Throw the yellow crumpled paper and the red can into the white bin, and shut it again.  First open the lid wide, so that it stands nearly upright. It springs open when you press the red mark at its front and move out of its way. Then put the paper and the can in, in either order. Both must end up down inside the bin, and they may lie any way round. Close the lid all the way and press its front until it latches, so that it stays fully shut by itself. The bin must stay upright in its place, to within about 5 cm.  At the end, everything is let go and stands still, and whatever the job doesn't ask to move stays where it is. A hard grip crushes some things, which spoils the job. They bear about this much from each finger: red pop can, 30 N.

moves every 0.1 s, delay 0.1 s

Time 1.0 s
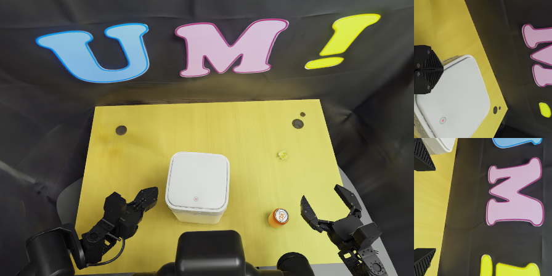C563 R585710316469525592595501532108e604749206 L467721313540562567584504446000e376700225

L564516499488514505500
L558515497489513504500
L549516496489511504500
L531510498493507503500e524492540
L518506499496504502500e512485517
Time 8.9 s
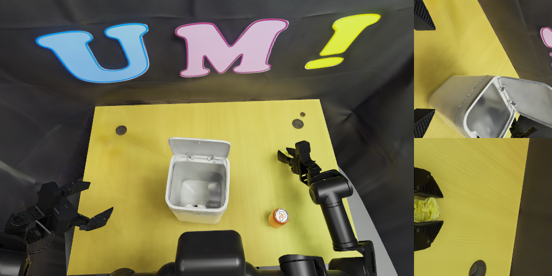C563 R589793383474569568593500536030e617749258 L424718308550567555574500433109e377711209

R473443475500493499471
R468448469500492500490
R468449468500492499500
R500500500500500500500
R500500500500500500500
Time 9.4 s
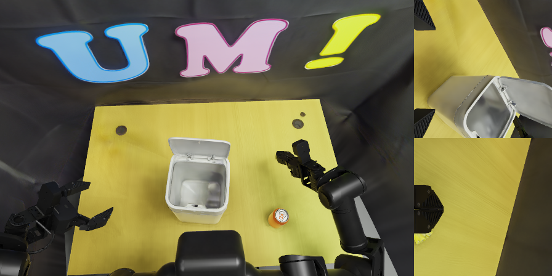C563 R578772374468568566589499545000e620746259 L424718308550567555574500433109e377711209

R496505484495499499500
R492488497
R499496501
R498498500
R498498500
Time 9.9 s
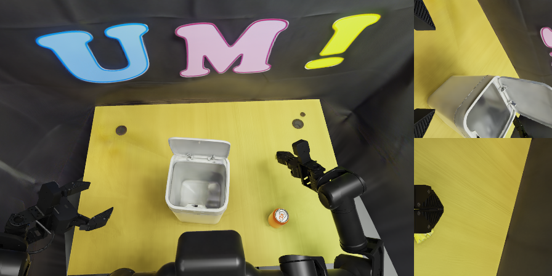C563 R577774370469572562589499545000e620746259 L424718308550567555574500433109e377711209

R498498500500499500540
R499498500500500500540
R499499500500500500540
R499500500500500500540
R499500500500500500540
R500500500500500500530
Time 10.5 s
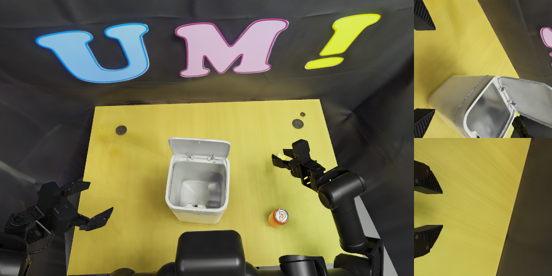C563 R577773370469572562589499545064e620746259 L424718308550567555574500433109e377711209

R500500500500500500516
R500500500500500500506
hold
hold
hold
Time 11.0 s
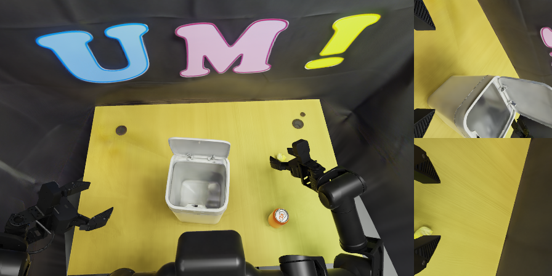C563 R577773370469572562589499545079e620746257 L424718308550567555574500433109e377711209

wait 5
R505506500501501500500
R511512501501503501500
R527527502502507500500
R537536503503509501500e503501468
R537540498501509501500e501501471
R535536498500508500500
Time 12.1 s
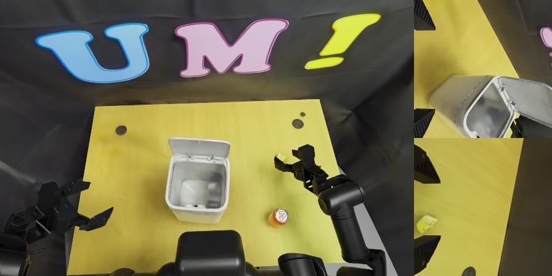C563 R588784372473567569593500536079e620747249 L424718308550567555574500433109e377711209

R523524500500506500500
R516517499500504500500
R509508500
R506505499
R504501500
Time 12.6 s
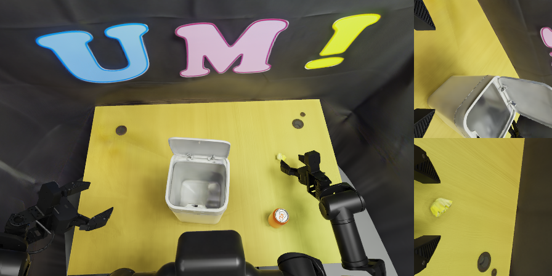C563 R594791372476566571595501531079e620748244 L424718308550567555574500433109e377711209

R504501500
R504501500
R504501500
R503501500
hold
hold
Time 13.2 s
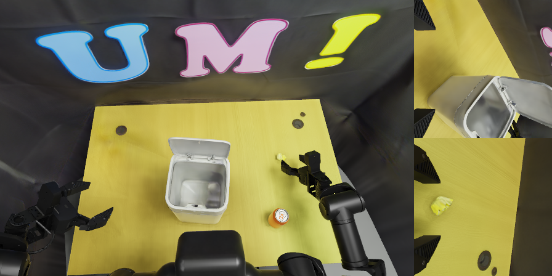C563 R595792372476567571595501531079e619749244 L424718308550567555574500433109e377711209

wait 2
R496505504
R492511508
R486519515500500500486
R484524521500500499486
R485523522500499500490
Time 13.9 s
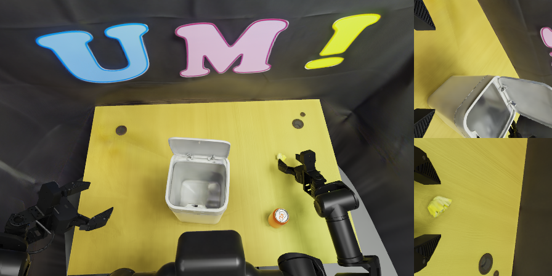C563 R591799377478567571595500530070e617751248 L424718308550567555574499433109e377711209

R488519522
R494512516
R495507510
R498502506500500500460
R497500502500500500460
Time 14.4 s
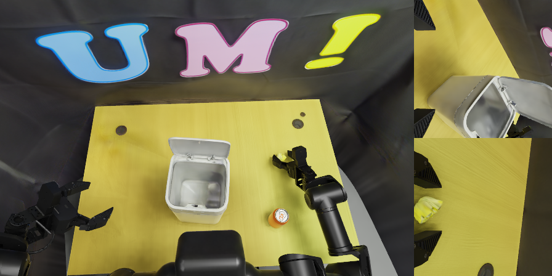C563 R588805384477567571595500531057e614753254 L424718308550567555574499433109e377711209

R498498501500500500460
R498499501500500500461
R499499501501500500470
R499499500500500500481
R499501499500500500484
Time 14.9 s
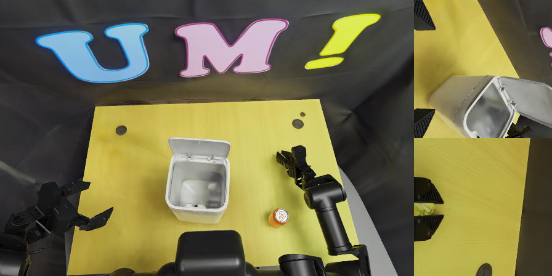C563 R588805384477567571595500531017e614753255 L424718308550567555574499433109e377711209

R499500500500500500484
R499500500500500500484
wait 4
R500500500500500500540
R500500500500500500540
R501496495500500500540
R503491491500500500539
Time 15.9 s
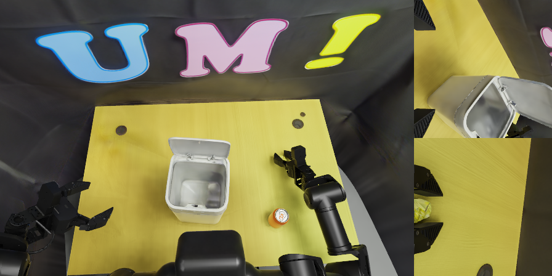C563 R588804383478567571595499531053e615753253 L424718308550567555574499433109e377711209

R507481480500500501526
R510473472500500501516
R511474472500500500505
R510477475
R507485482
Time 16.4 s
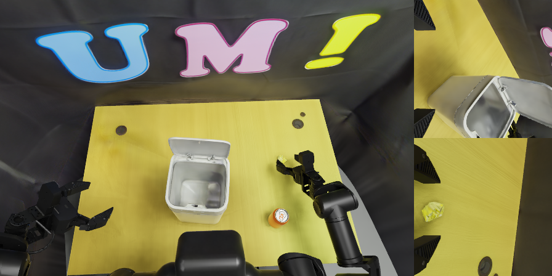C563 R592793372477567571595500531080e618750245 L424718308550567555574499433109e377711209

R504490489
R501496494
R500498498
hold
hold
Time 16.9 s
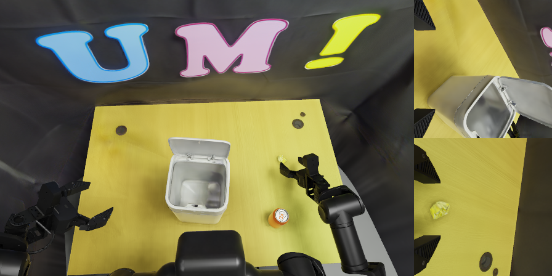C563 R593791369477567571595500531080e619749242 L424718308550567555574499433109e377711209

hold
R498508505
R496516510
R496525517500500499490
R495529521500500499490
R494529521500500500493
R495525520
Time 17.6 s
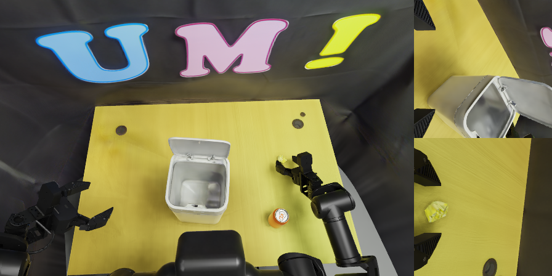C563 R590803376476567571595501531071e617751247 L424718308550567555574499433109e377711209

R497517515
R498510510
R500503507500500499460
R501500503500500499460
R502499502501500499460
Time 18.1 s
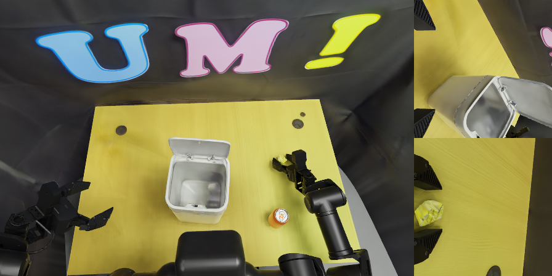C563 R588808381476567571595501531042e614753252 L424718308550567555574499433109e377711209

R502500501500500499460
R502501500500500499469
R502501500500500499476
R502501500500500499476
R501501500500500499476
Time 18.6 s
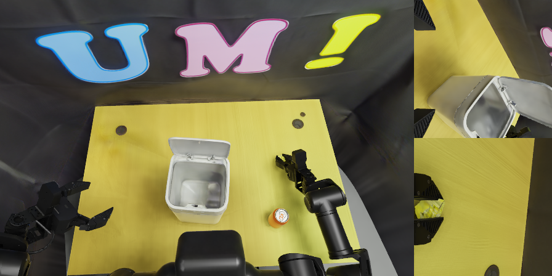C563 R589808381477566571595500531025e615753252 L424718308550567555574499433109e377711209

hold
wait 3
R500492500
R500483499499498500490
R494461497500495501490
R490443495501494500490
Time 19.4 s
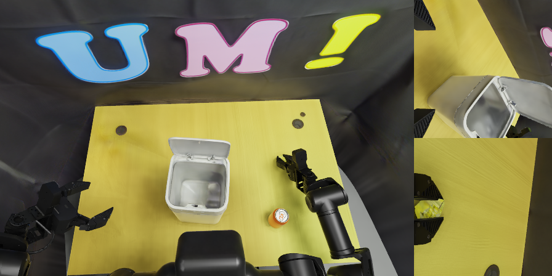C563 R588802379475569569594500534025e616751252 L424718308550567555574499433109e377711209

R481439487501493500490
R473441480500492500490
R469444475500492500490
R468444476501492500490
R466444476501492500490
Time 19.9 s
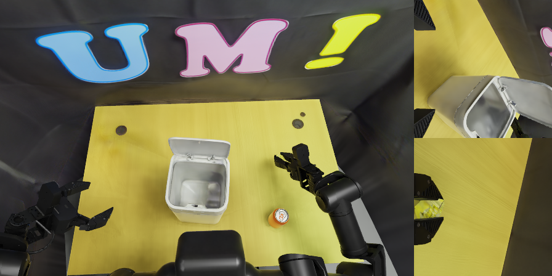C563 R576776367468571563589500546025e621745256 L424718308550567555574499433109e377711209

R465444476501492500490e501492525
R462444477502492500490e506482528
R465447476501492499490
R460451474500491500490
R460454474500492499490e533427505
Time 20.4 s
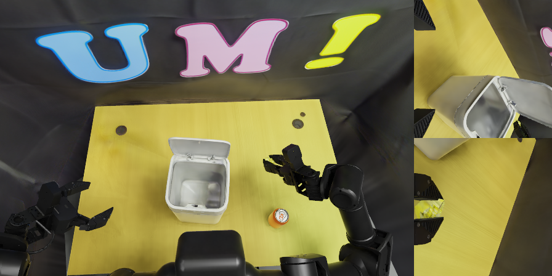C563 R557751353460571557582500558025e625733266 L424718308550567555574499433109e377711209

R458460472499492498490e528420503
R459466472499492497490
R476478483500495498490
R472476483500495499490
R456469476499493500490
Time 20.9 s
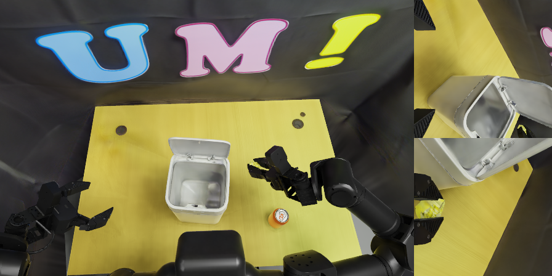C563 R541737341457574551576499565025e630709275 L424718308550567555574499433109e377711209

R443467474500490501490
R440472475500490500490
R439488479499490500490
R439500483499491500490
R445517489498492500490
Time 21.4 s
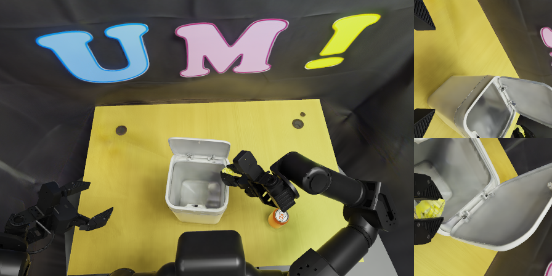C563 R512728331451575544566499575025e615710297 L424718308550567555574499433109e377711209

R450528495499491499490
R461533500498493499490e474513517
R469533500497494500490e481513510
R482523503499496500490
R488516500499497500490
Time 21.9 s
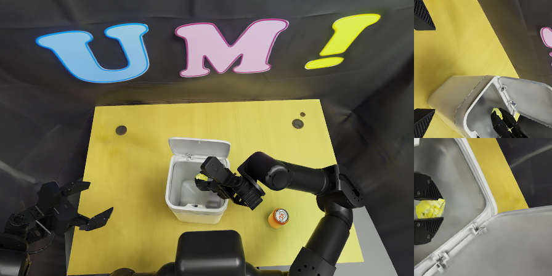C563 R494742331447576537557499582025e602716307 L424718308550567555574499433109e377711209

R495506500
R497501498
R499499499
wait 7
R499499500500500500536
R499498500500500500536
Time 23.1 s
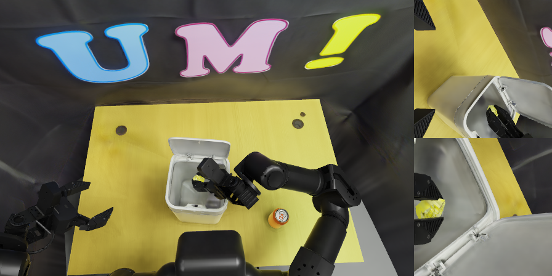C563 R493744331446576536556500583028e601718307 L424718308550567555574499433109e377711209

R504492497500499500531
R510487494500498500513
R524474488500497501500
R535464482500496501500
R548467483502495501540
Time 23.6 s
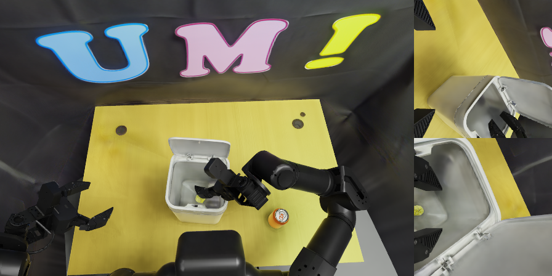C563 R501735326444576533552502585059e609714301 L424718308550567555574499433109e377711209

R556477482502495501540
R561495483502496501535
R561508484501496501517
R562520488501497500507
R562526488500496501500
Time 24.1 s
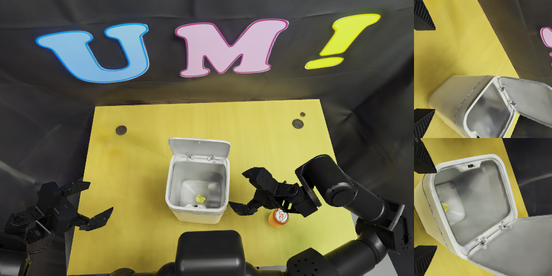C563 R529733317440574528542499591104e627715279 L424718308550567555574499433109e377711209

R563534486500496502500e512552407
R576542485500496500500e501558371
R589553482500496499500e491545334
R606563475499495497500e480529313
R625580463499492490500e472510309
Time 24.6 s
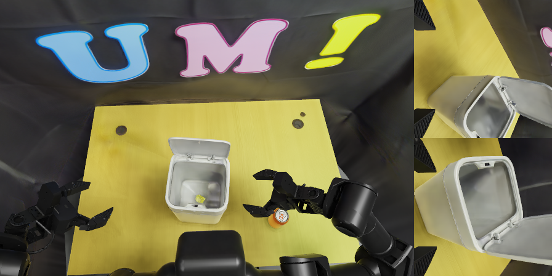C563 R535737321425561527537505593105e629730254 L424718308550567555574499433109e377711209

R641600450499489483500e467493321
R647616438498486478500e466480343
R645628431495485475500e469474375
R628624432493486477500e475474414
R602607440491489483500e485480451
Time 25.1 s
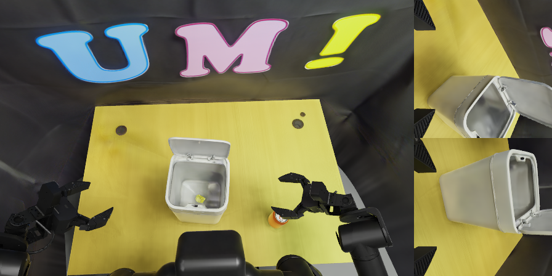C563 R570761317427564524527496596105e624734218 L424718308550567555574499433109e377711209

R564573458492493491500e494487478
R526533483495499499500
R506508497
R502504499
hold
